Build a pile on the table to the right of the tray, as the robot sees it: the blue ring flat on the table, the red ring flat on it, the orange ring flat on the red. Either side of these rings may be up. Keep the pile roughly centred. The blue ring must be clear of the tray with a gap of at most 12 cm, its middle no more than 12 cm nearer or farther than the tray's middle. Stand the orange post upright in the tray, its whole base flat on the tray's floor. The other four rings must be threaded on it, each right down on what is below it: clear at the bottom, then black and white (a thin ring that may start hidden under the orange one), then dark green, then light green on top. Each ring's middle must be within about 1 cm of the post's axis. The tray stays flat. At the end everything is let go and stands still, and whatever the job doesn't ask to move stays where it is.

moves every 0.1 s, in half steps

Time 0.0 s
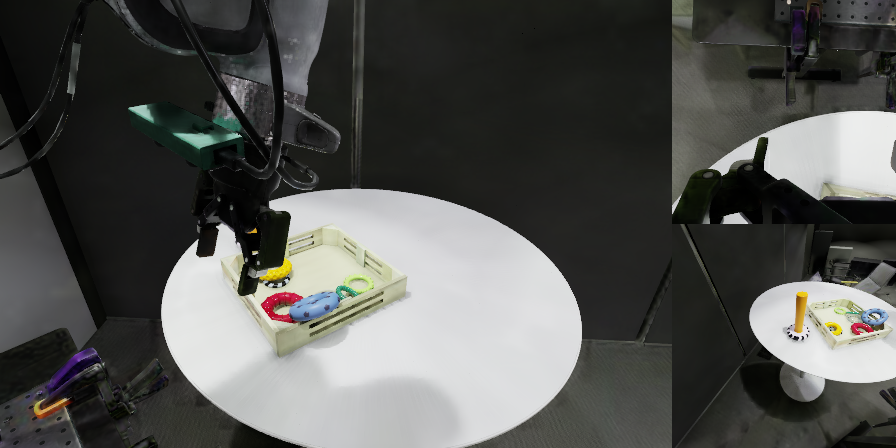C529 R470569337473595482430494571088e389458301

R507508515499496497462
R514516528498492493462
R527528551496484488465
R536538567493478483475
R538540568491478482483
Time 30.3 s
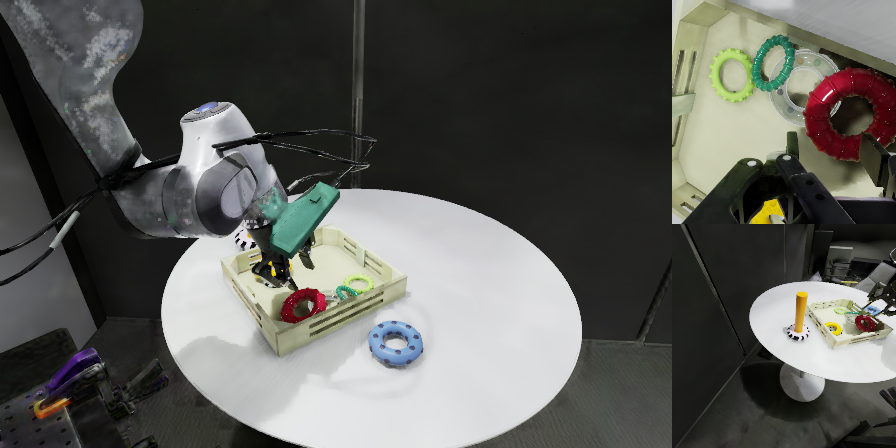C529 R488609393530592524447537424050e418469327

R504498501
hold
hold
hold
R507512504
R510526508497500501500
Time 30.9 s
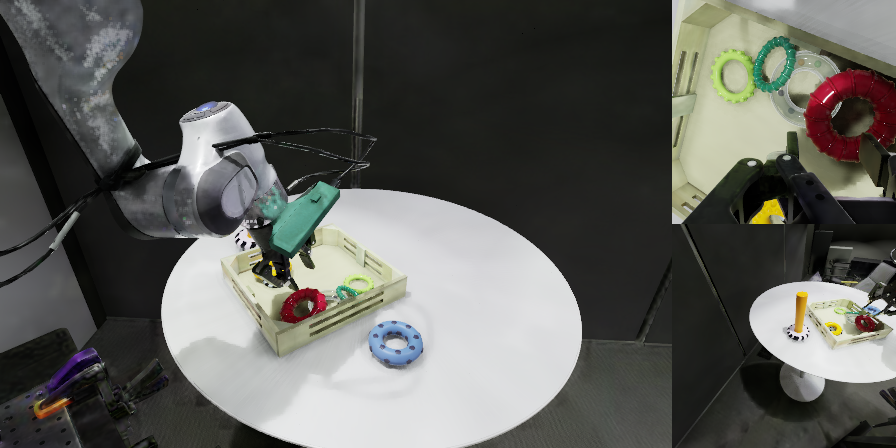C529 R488609393531592524447537424050e418469327

R516544514
R519556519497500503500
R524562523
R523554520
R523550519499498502500
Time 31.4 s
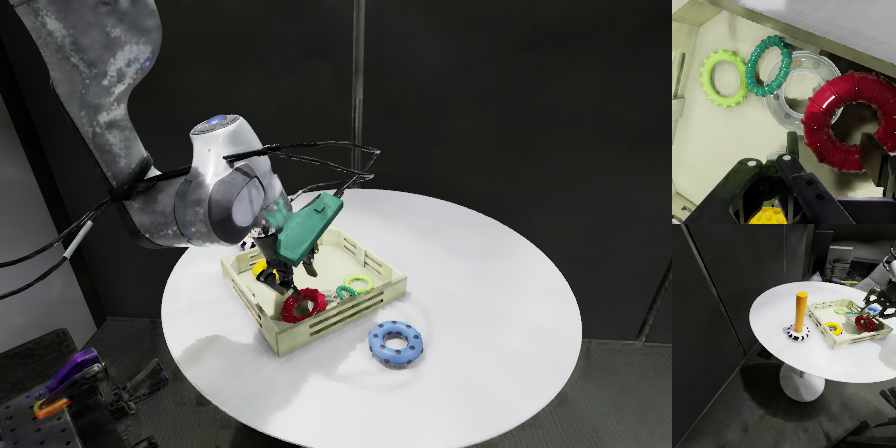C529 R489614394530593522446535423050e421472331

R521546518
R521540518
R520538515
R518536515
R516536514
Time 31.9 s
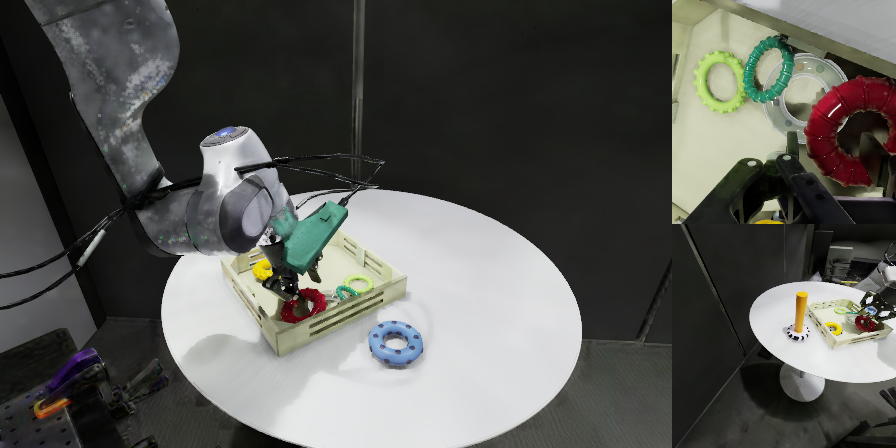C529 R491619395529593522447535423050e424475334

R516536514
R514532513
R513528513
R511522510
R511520510
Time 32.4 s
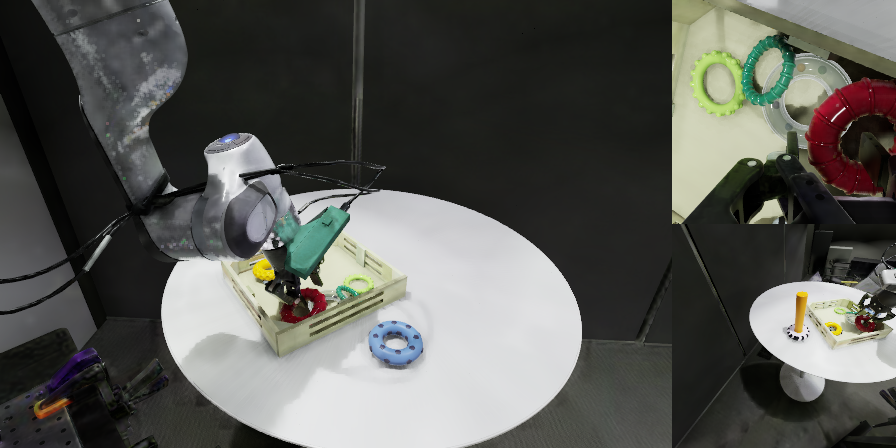C529 R491621395529593522447535423050e425477336

R509518510
R509518510
R508516507
R506512506
R503508503
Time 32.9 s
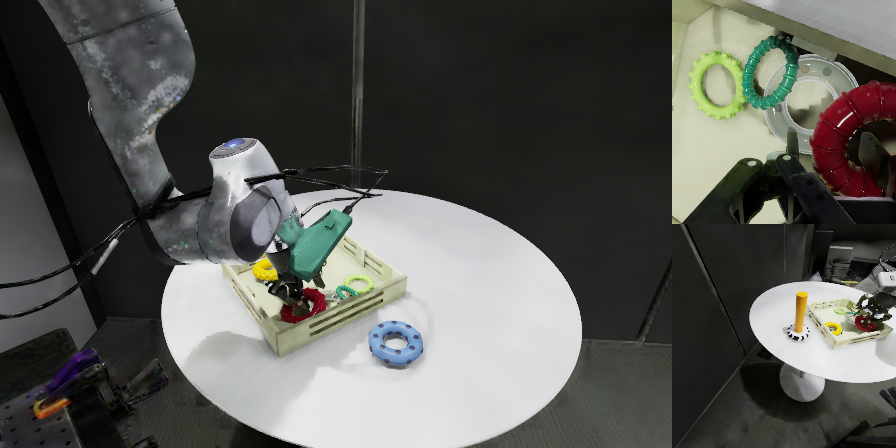C529 R493624396529593522447535423050e427478337

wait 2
R499496497
R499496497
R499496497
R498496499
R498496499
R498496499
R499496497
R499496497
R499496497
R499496497
R499496497
R499496497
R499498497
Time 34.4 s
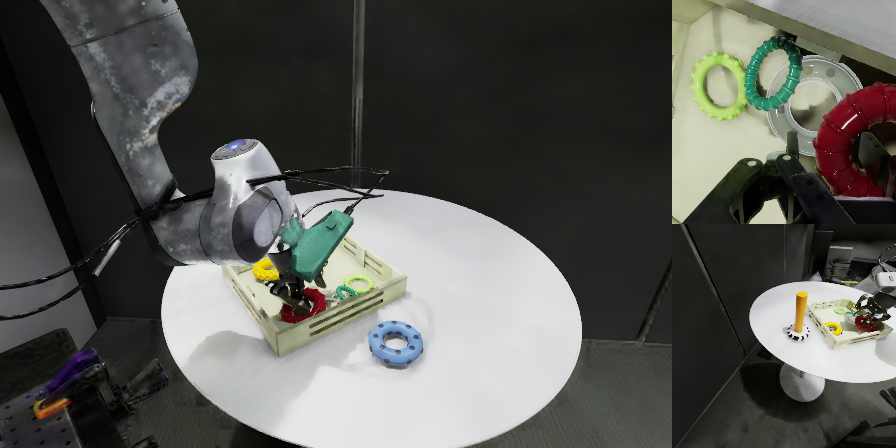C529 R493624397529593523447535423050e427479338

R497498497
R497500497
R497500497
R497500497497502501460
R497500497497502501460
R497500497497500501460
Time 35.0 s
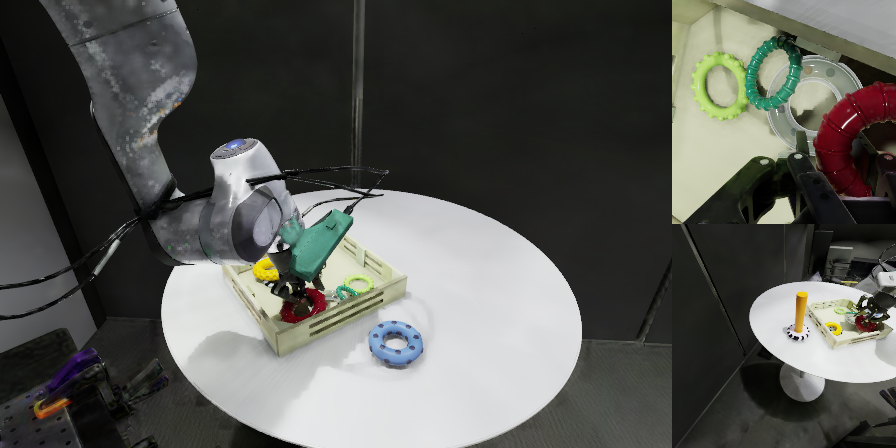C529 R493623397529593523447535423033e427479337

R497500497497500501463
R499500497497500501471
R498500499497500501471
R500500500497500501471
hold
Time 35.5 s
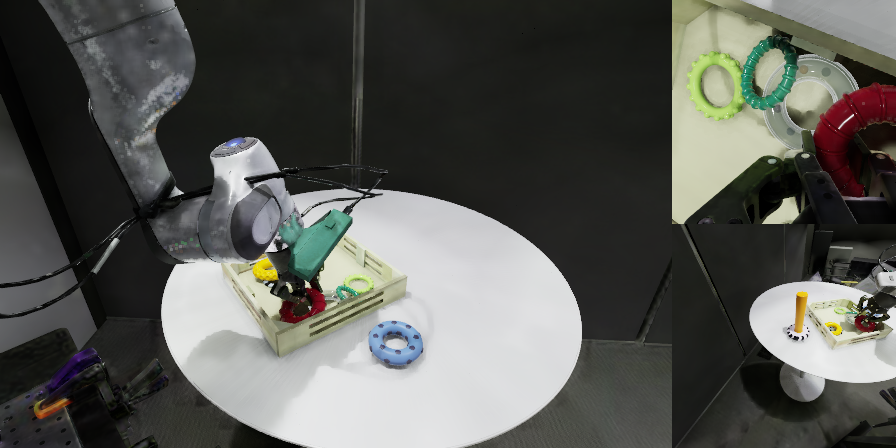C529 R492624396529593521447534423029e427478337

hold
R504500501
R504502501
R505484504
R506468508
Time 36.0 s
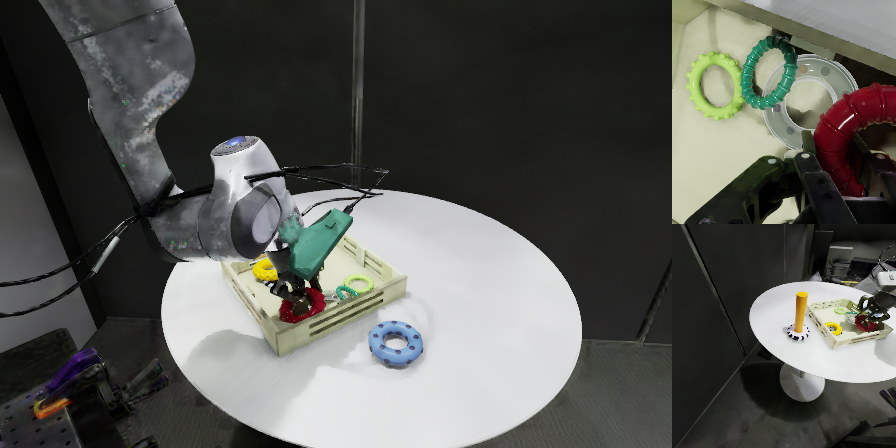C529 R492623396528594521446534423029e427478336

R519438525
R533414541497498501490
R562406534494494504490
R587410523490492509490
R597440495490490511490
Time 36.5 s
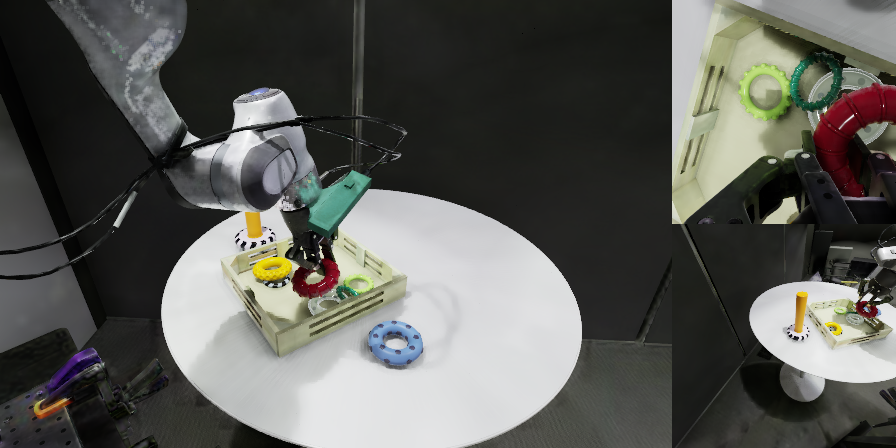C529 R501607401526595517446529421029e426473326

R594470477491490514490
R588496467493488514490
R561512483497490514490
R558524484497490514490
R561528483497490516490
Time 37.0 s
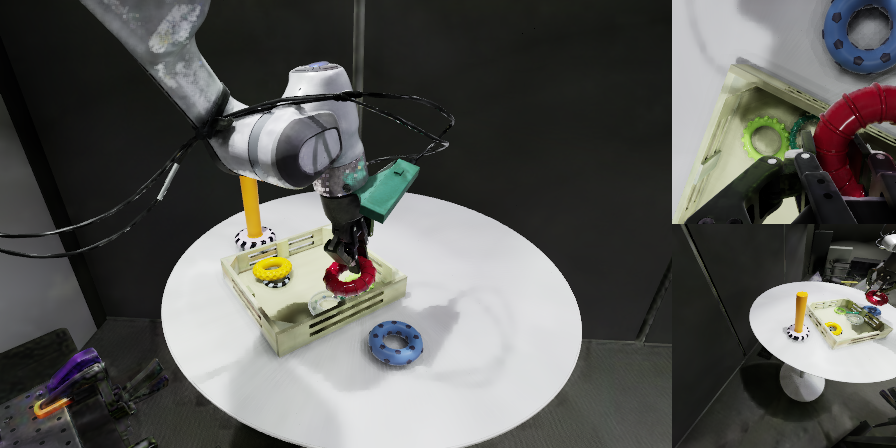C529 R514602392520597512448521417029e430474320

R570528475496490518490
R560524485499492515490
R565532484499492515490
R566540480496490518490
R565544482496490518490
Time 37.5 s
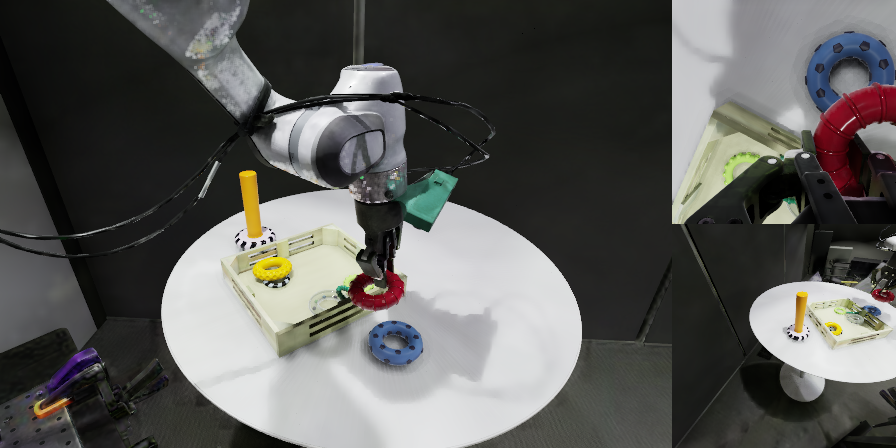C529 R526603382512599505451510413029e438479317

R556562492498490518490
R542576500498490518490
R531584508498490518490
R523570514500492513490
R520564515501494509490
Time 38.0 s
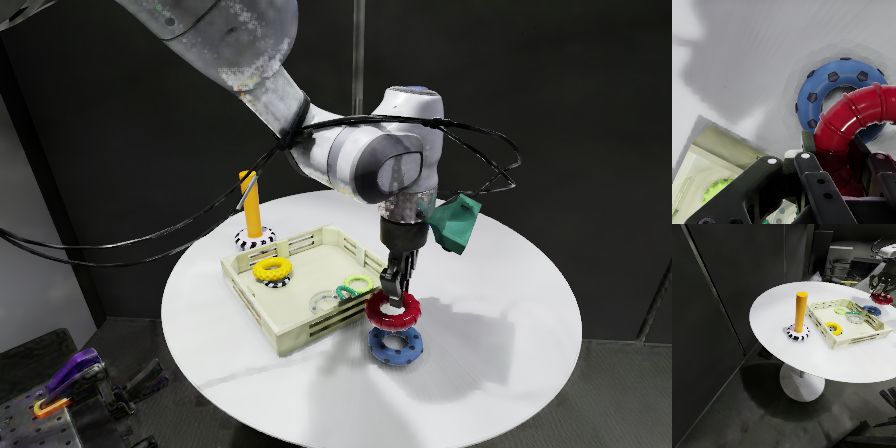C529 R531611379503600502454503411029e446487317

R516558514500496506490
R513554513501496504490
R513552513
R511550512
R511544512
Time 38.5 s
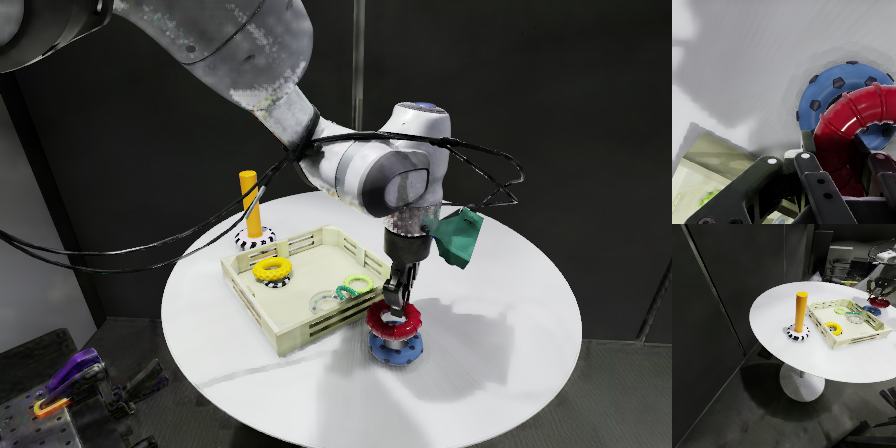C529 R532616378500600502454502411029e449490317

R513544513
R513544513
R515544512
R514542513
R514536513
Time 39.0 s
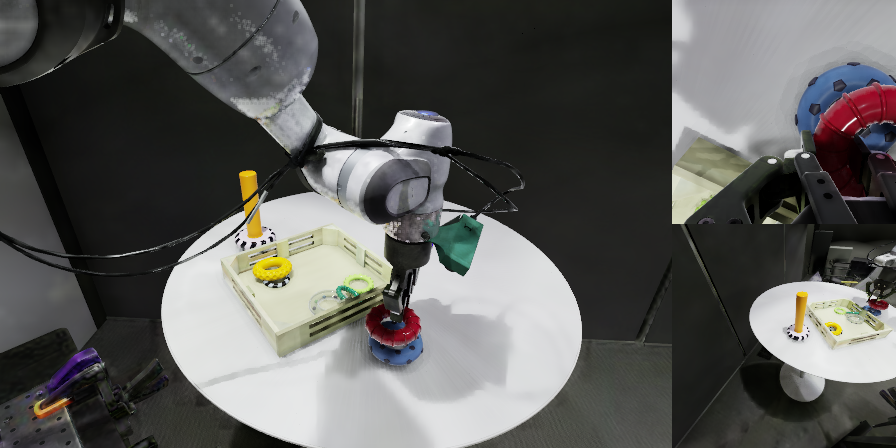C529 R532618378499600502454502411029e450492318

R514534513
R514530513
R513530513
R513530513
R512528515
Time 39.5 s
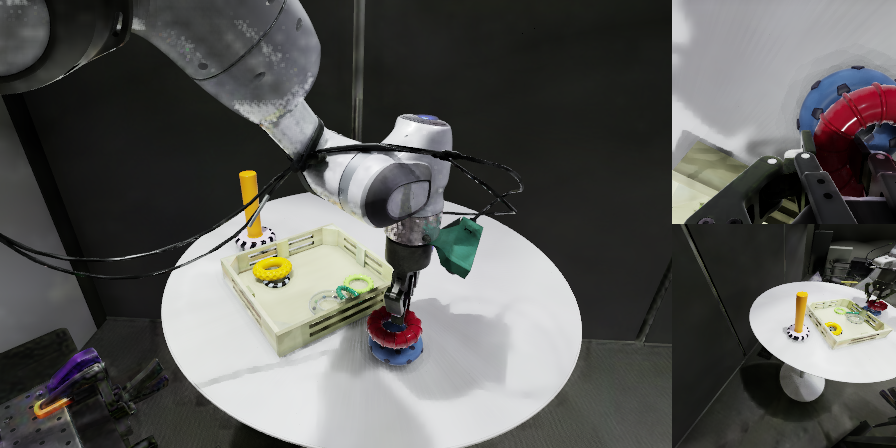C529 R532620378499600502455501411029e450493318

R509520511
R508510507
R506502502
R503496499
hold
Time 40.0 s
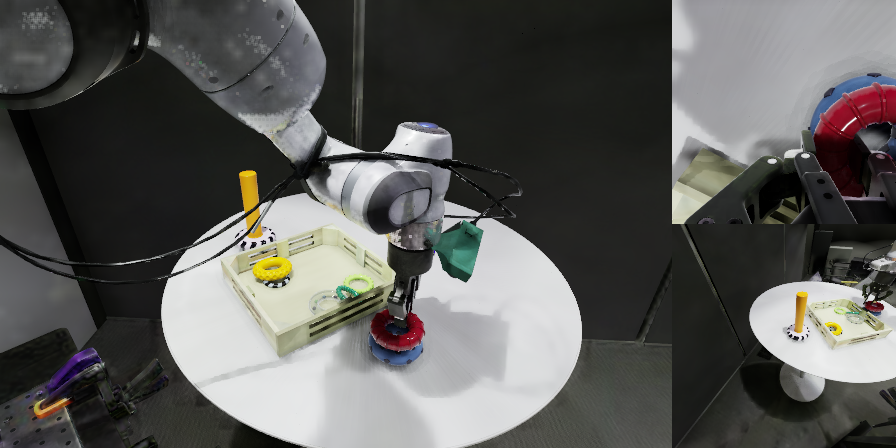C529 R534623380501600502456502410029e451495320

R496498499
R496498501
R496498501
R496498501
R496498501
R496498501
R496498501
R496498501
R496498501
R496498501
R496498501
R496498499
R496498499
R496498499499498502518
R496498499499498502518
R496498499499498502518
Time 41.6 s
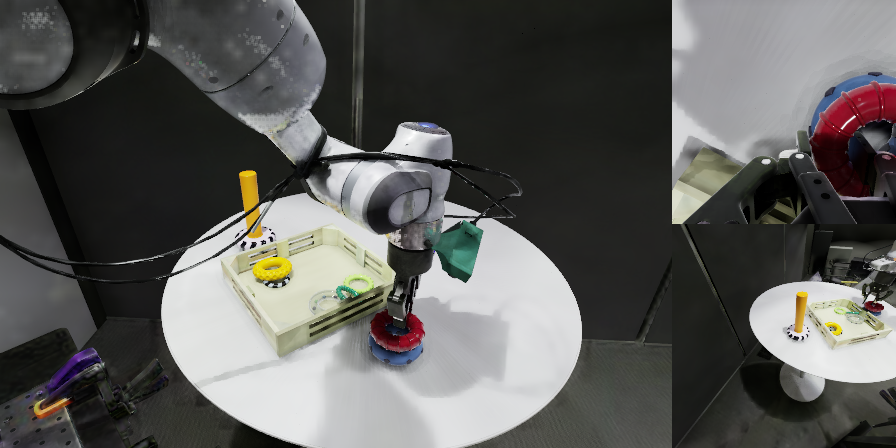C529 R534623380500600503456503410040e451495320

R496498499499500502511
R497498497
R497498497
R498498495
R498498495
R497498497
R497498497
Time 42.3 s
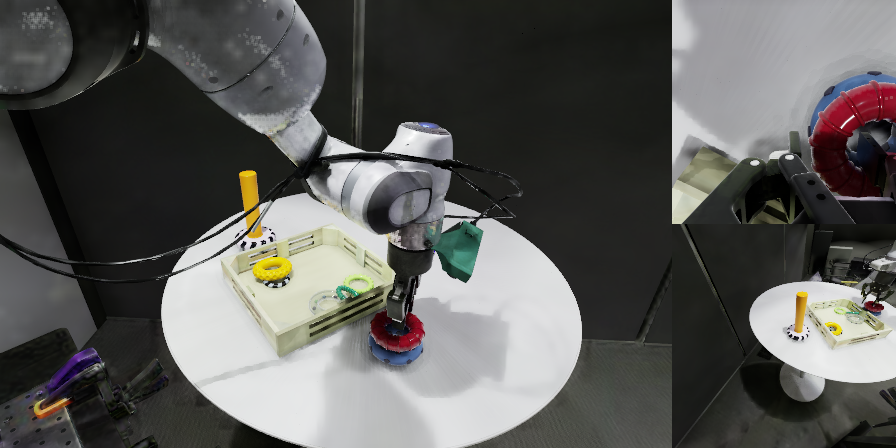C529 R534623380500600503456502410047e451495320

hold
hold
R495482502
R489466507
R467442523
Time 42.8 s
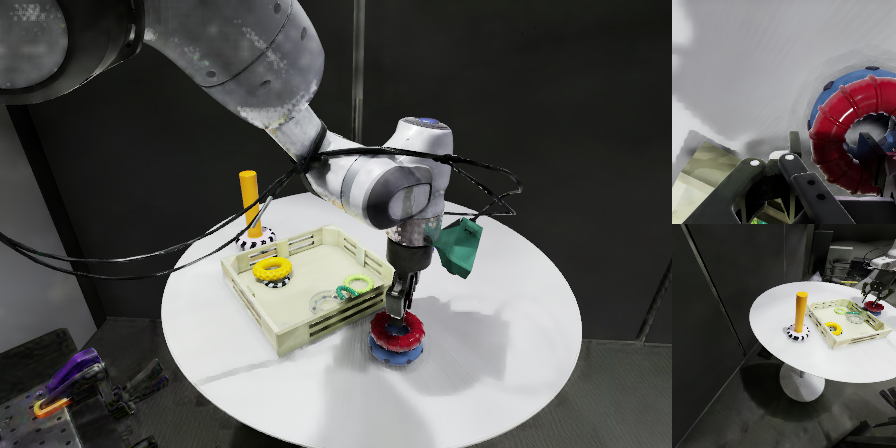C529 R533621380499600503456502410047e451494320

R444422534
R425430540
R414444540
R412462540496504499500
R434480526494504498500
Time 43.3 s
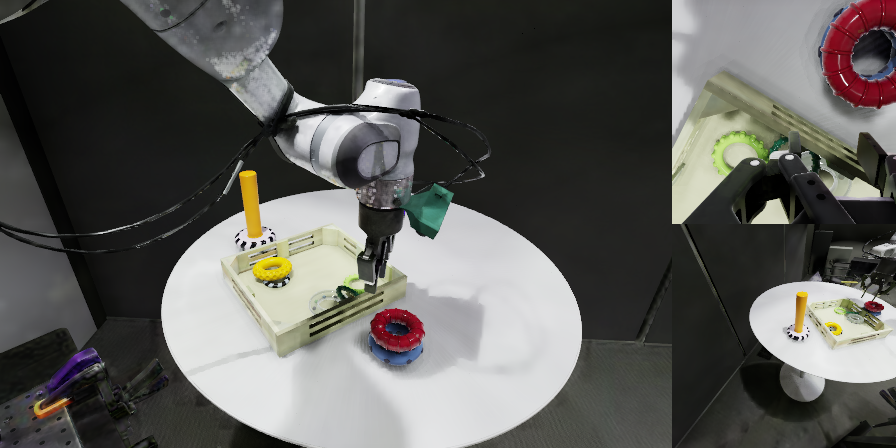C529 R520609389498600503458502409047e443484321

R435490529497506497500
R434494532497506497500
R426496542499506496500
R443496537500506494500
R441496541502506494500
